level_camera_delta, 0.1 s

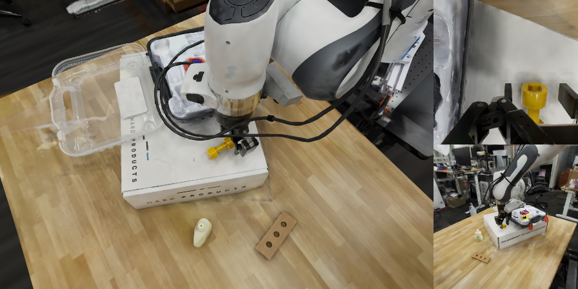R 33 516 274, 2 100 2, 51 1 -86, 54. Camera 650, 0 89 45, 100 0 0

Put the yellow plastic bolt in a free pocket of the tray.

R495505497499500502501
